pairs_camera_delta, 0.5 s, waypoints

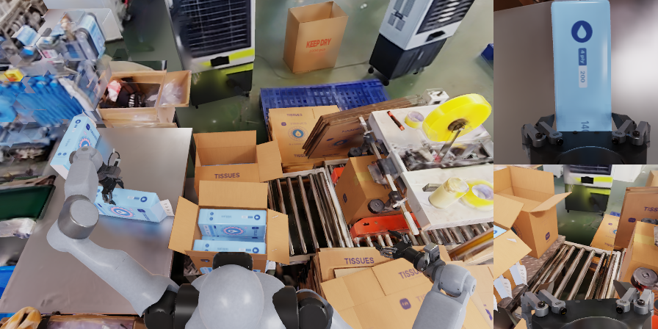R 547 294 1135, -37 -26 89, 87 -42 24, 90. L -593 148 1289, 2 57 82, -15 81 -56, 88. Camera 1619, -1 -57 -82

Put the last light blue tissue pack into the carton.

L: position x=+0 y=+5 z=+6 rotation rx=+0.0 ry=+0.1 rz=+0.0 grip=-54
